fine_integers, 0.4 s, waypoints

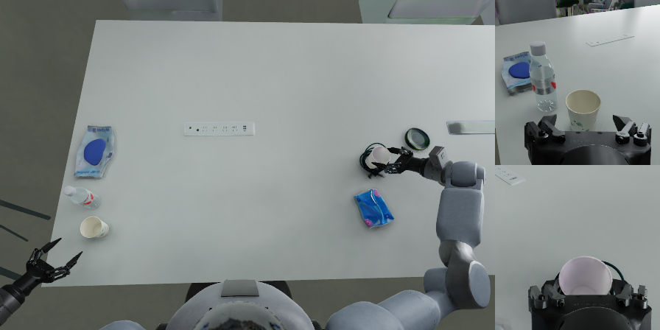R 549 -545 69, 50 50 -71, 71 -71 1, 77. L 220 544 120, 74 -42 -53, -49 -87 -1, 85. Camera 146 -2 1090, 34 -3 -94, -1 -100 3
54889,-54457,6916,-24615,-10231,-10189,7730,21971,54356,11969,24668,-6582,13769,8490

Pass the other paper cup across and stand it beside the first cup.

54966,-54467,7036,-24612,-10227,-10227,6886,21976,54359,11970,24684,-6565,13785,8582
